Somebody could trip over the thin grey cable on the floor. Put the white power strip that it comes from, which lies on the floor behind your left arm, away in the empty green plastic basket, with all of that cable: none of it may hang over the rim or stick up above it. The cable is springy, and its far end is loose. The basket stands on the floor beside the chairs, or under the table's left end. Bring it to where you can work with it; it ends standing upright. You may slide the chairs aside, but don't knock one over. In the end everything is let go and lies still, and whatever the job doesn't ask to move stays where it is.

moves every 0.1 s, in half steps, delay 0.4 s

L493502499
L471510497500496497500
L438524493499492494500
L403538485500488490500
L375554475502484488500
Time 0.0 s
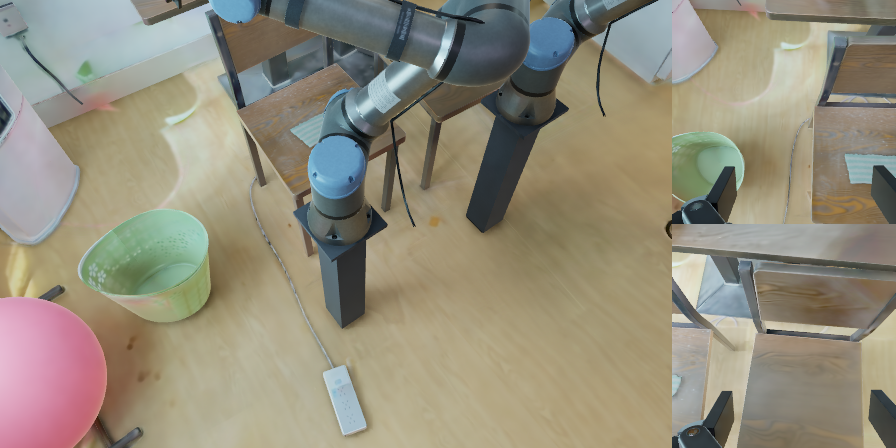C559 R573687592473589537580500560088 L426684489473589537582501557087

L350570464501480486500
L335592452500476484500
L323614434500474482500
L319638415502472481500
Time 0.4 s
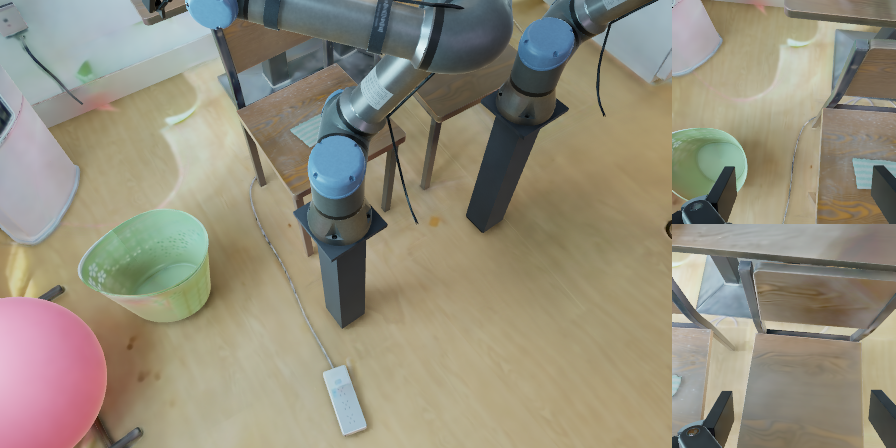C559 R573687592473589537580500560088 L411690486475590536578497563087

L320662398505470478500
L330684383505470478500
L347704368505468475500
L369722358506468477500
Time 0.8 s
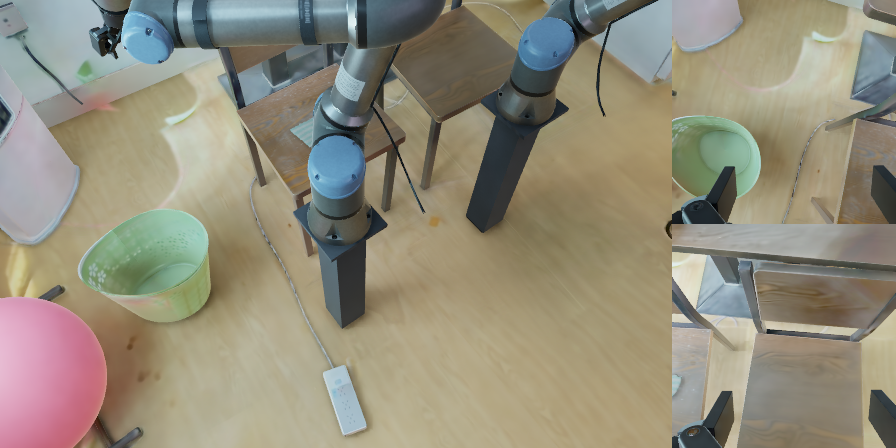C559 R573687592473589537580500560088 L375714473480593532564487576087

L392736351506466477500
L422744350508466478500
L451746353508468478500
L477744362509468479500
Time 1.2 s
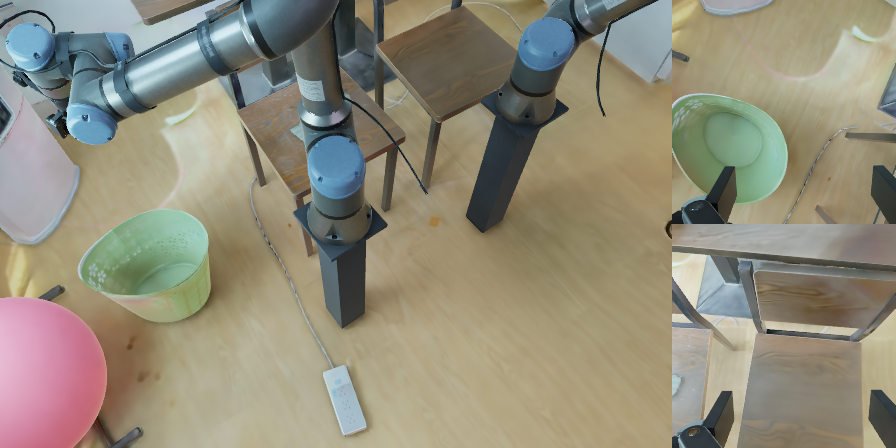C559 R573687592473589537580500560088 L350747452487594532547477585087

L500736375508470481500
L521722393510472482500
L537702408508476484500
L544680425509478486500
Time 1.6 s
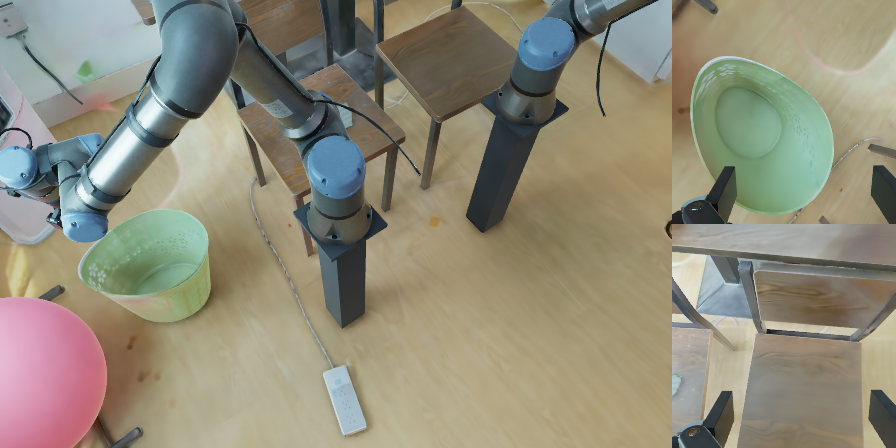C559 R573687592473589537580500560088 L339793424493593535525468591087

L546652442506480489500
L543624458505484491500
L536590472504488493500
L523556485504492495500
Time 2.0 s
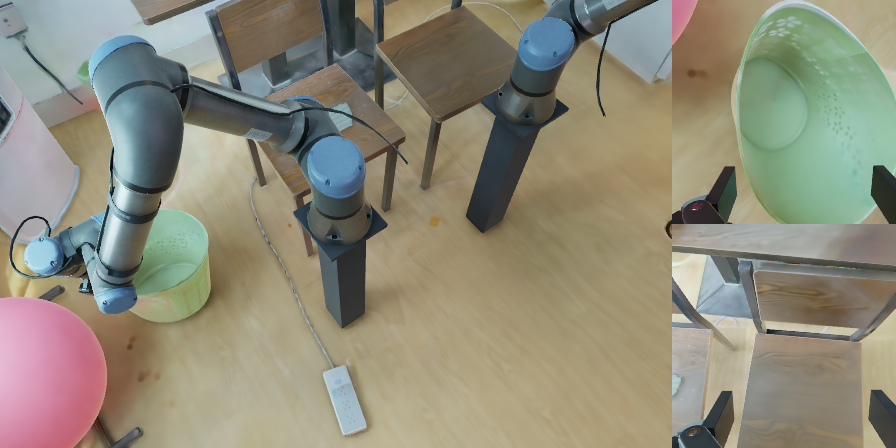C559 R573687592473589537580500560088 L345831407497592539505461592087

L509522492
L500506497
hold
hold
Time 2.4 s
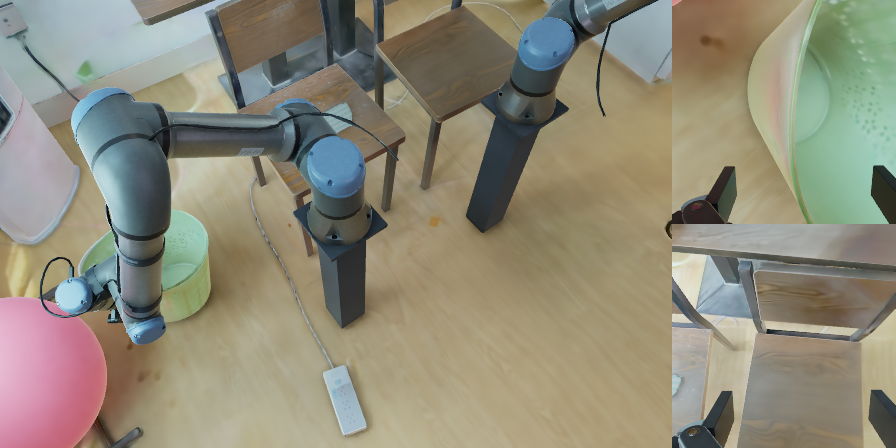C559 R573687592473589537580500560088 L352849401498591542496458591087

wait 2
L498510506496500499487
L495520512490500500487
L494528516486502499487
L496528517486502499500
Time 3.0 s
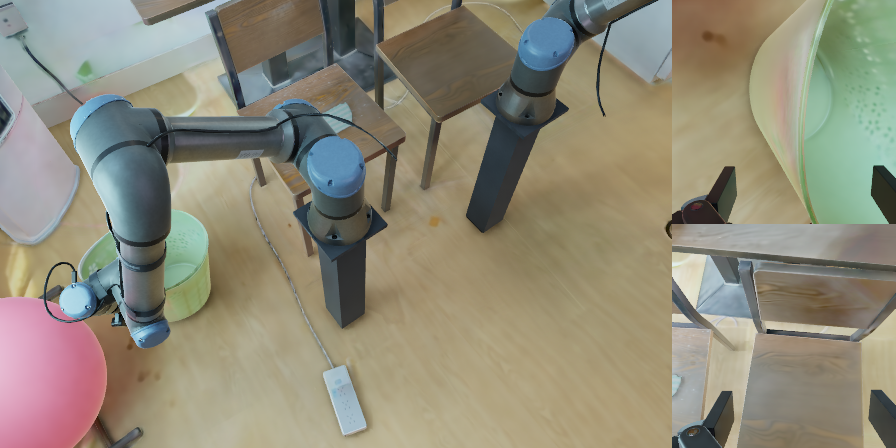C559 R573687592473589537580500560088 L351850400498591542495458591087

L498528519486500499500
L494528516484500500500
L498520512490500500500
L500522510491500498487
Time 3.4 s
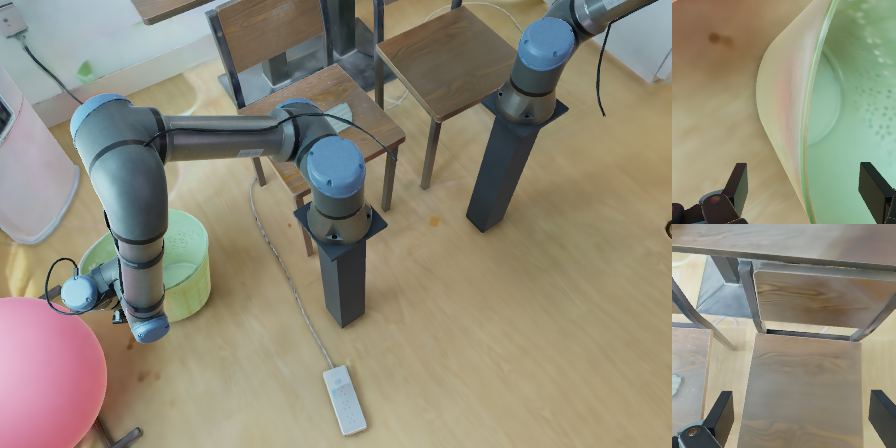C559 R573687592473589537580500560088 L350855403499594534495466594074

L499524507490500500487
L498532509488500498487
L499528507490500500500
L499526507490500500500
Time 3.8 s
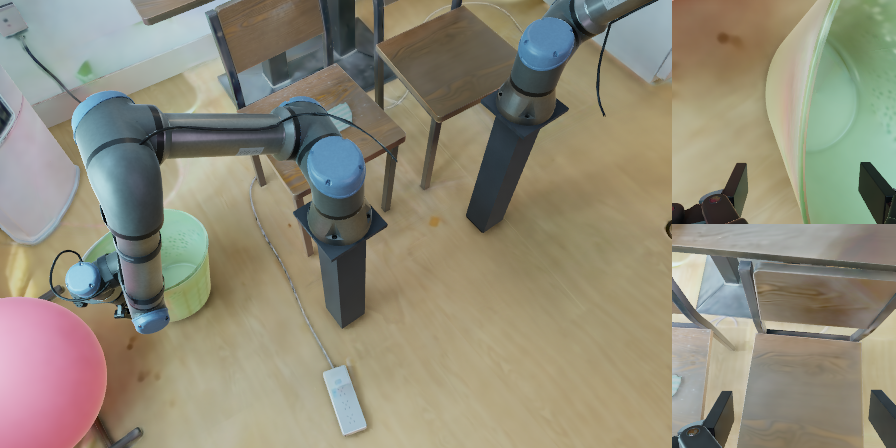C559 R573687592473589537580500560088 L350858405499596529495471596074

L499524507490500500500
L501520506493500499500
L499516504497500500487
L500514503500500500487
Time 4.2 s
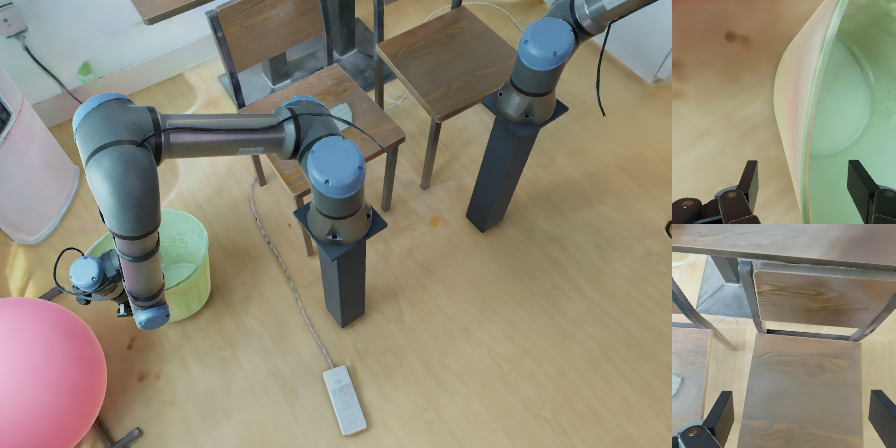C559 R573687592473589537580500560088 L350864406499598521495479598061

L500516503500500500487
L500508503500500500460
L500502503500500500460
L499498502500500500460
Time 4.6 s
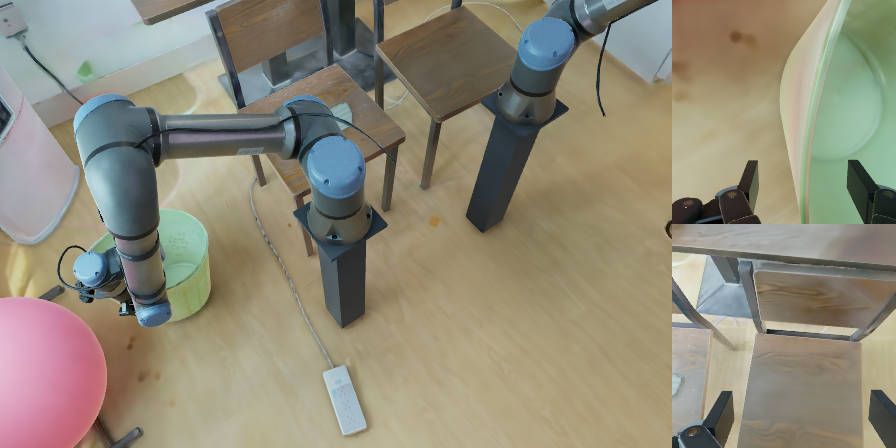C559 R573687592473589537580500560088 L350867407499598519495481598048

L499496502500500500466
L499494502500500500483
L499492502500500500492
L500486500500500500493
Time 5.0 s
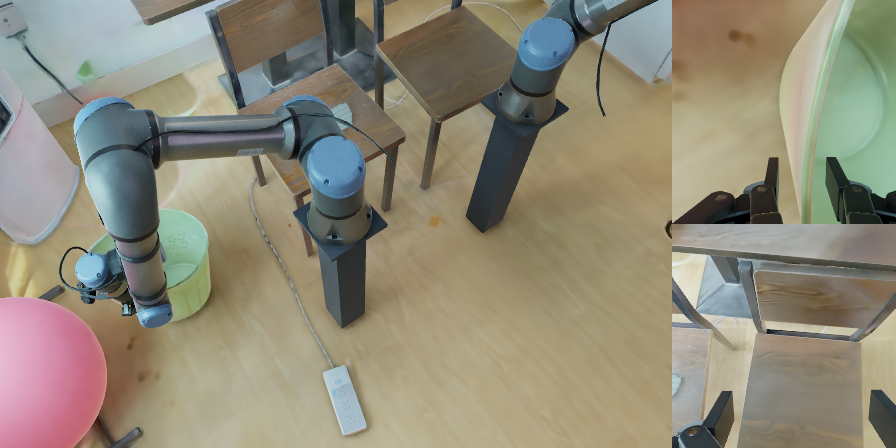C559 R573687592473589537580500560088 L350868407499598519495481598017

L500480500500500500493
L500472500500500500493
L500466500
L498476499
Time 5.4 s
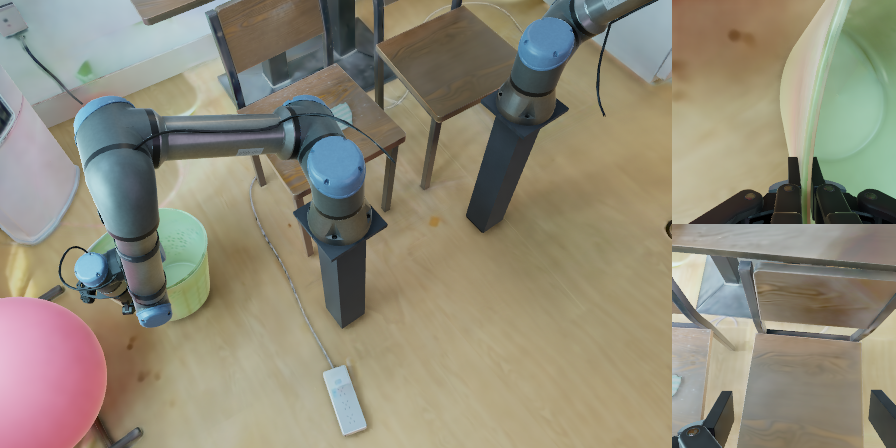C559 R573687592473589537580500560088 L350867407500598519495481598007

L498488499
hold
hold
L496500505499504502493
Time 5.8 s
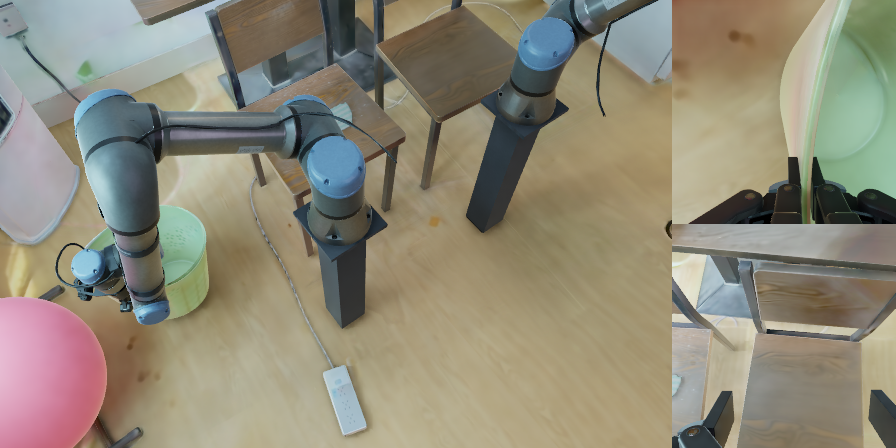C559 R573687592473589537580500560088 L350862407500598519495481598007

L486502514499516502493
L472506531497530500493
L460510548497546500493
L454512565497558500493
L446512578497568500493
L443512591498576499493
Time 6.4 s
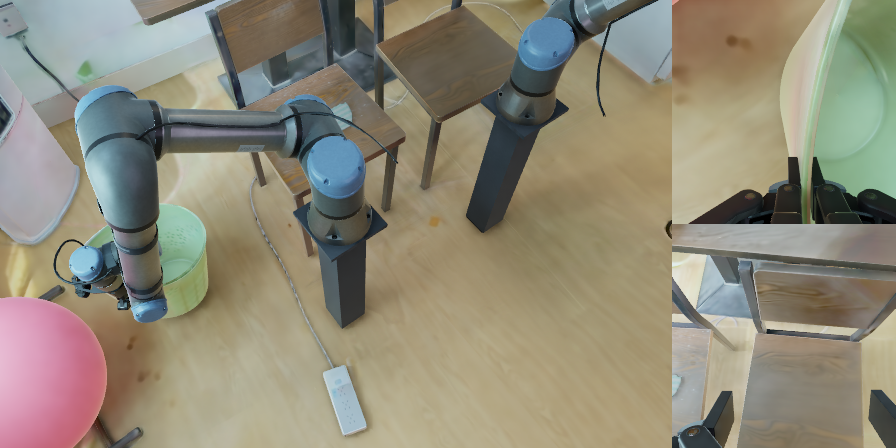C559 R573687592473589537580500560088 L347862409501598518503482598007

L443510603498582499493
L447506612500584500493
L451504615500582500493
L458502613501580498493
